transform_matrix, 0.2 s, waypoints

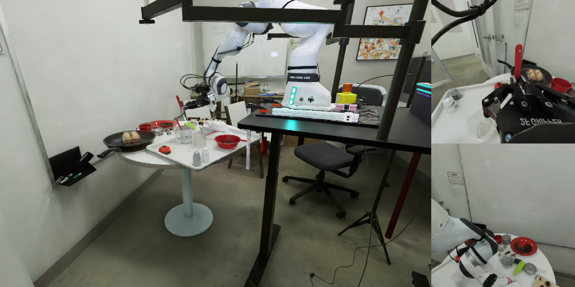R 648 29 231, 40 88 -25, 91 -41 -1, 12. Camera -173 1008 473, 49 -80 -35, -86 -52 -1
matrix: 0.106 0.912 0.397 0.648 0.223 -0.411 0.884 0.029 0.969 -0.006 -0.247 0.231; gripper: 0.012

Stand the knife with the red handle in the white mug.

matrix: 0.110 0.906 0.408 0.647 0.225 -0.423 0.878 0.028 0.968 -0.005 -0.251 0.169; gripper: 0.000
